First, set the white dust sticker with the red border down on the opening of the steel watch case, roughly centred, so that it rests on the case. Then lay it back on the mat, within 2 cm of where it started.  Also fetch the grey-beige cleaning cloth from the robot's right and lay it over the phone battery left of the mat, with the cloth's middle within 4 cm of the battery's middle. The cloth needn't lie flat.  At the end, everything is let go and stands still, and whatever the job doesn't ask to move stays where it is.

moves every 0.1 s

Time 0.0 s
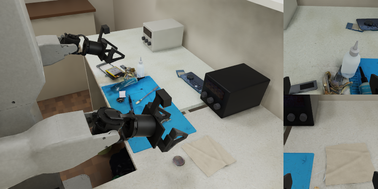C538 R527615364584538539542500409089e382602300 L476616476585537538542498409089e334602404

L501502494503506505500
R499499503 L500504490506512509500
R499499502 L500504489507516511495
R499499501 L500503491508516511495
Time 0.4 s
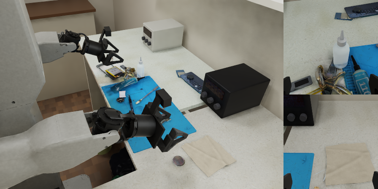C538 R527615364584538539542500409089e382602300 L476618471585545527527507404086e331601414

R499499502 L501503491508515511493
R499499502 L503502489508515511500
L502502490508515511495
L502502491508516510500
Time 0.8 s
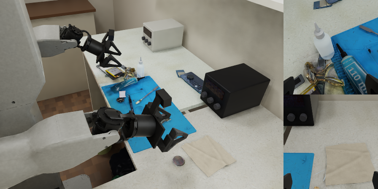C538 R527615364584538539542500409089e382602300 L477619465581557513503518402078e328599432

L502502492508516510495
L502502492508515511500
L503501492508515511494
L504500493508516510500
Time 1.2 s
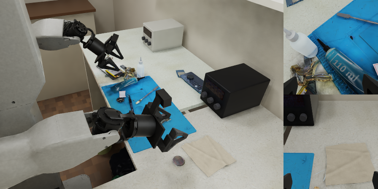C538 R527615364584538539542500409089e382602300 L477621459573569501478525406071e330595452

L503500494509515510495
L503500495509515510500
L504500494508515510494
L505499495508515510500
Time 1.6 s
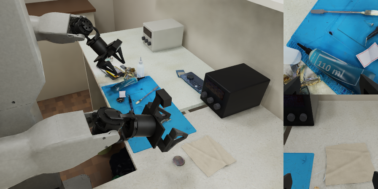C538 R527615364584538539542500409089e382602300 L477623453562578493456527415066e336591470

L506499497509515509495
L506499497509515509500e533486538
L507499497509515510495e536487534
L508498495508515509500
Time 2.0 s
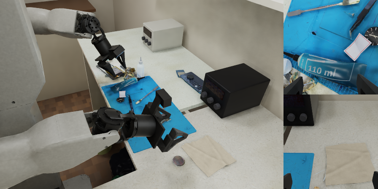C538 R527615364584538539542500409089e382602300 L478624447546588489433527431059e349585486

L508499493508516510494e542486530
L507499493509517511500e545486528
L508499494510518512494e550486525
L508499491510519512500e553487522
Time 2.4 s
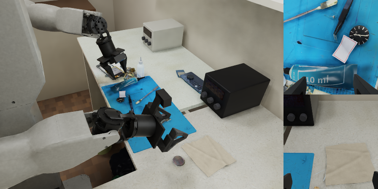C538 R527615364584538539542500409089e382602300 L478626443533594488419521446051e361581493

L508500490511521513495e556489518
L509500489511522514500e559490514
L510499488511523515495e561492510
L511499487511523515500e563492506
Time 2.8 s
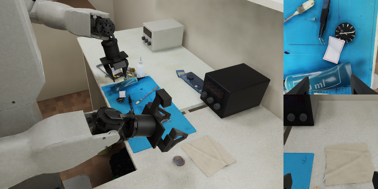C538 R527615364584538539542500409089e382602300 L477628439516598491407512465045e375579498

L511499487511523515494e563492504
L511500489512523515500e563490502
L511502493509517510500e547492501
L511503496506510505500e531494500
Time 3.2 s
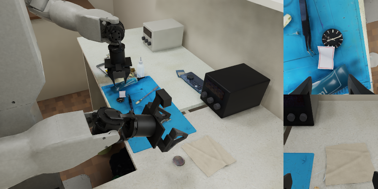C538 R527615364584538539542500409089e382602300 L478630435501600498401501485040e389577498

L510503499502504501500
L507503501
L501507501
L501509500
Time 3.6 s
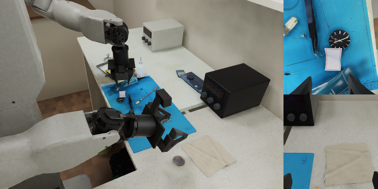C538 R527615364584538539542500409089e382602300 L481630435500600500401500489040e393577498

L500506499
L500503499
hold
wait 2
L500509498
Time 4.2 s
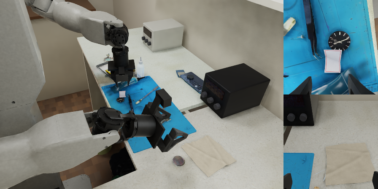C538 R527615364584538539542500409089e382602300 L481632435500600500401500488040e392577497

L498517497
L497515498
L496513497500499500495
L499511498500499500495
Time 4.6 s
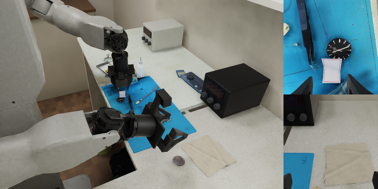C538 R527615364584538539542500409089e382602300 L480637434501600500401501488037e391579496

L499512498
L499510499
L499506499
L499506499
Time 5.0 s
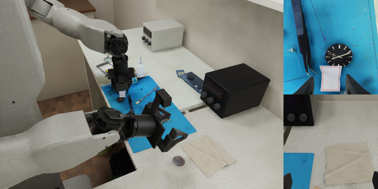C538 R527615364584538539542500409089e382602300 L480640433500600500401500487035e391580495

L500507500
L499509499
L498509499
L499505499
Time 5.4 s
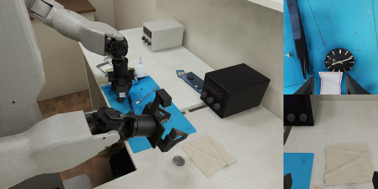C538 R527615364584538539542500409089e382602300 L480643433500600500401500487035e390581494

hold
hold
hold
L498502500500499500506
L497504501500499500506
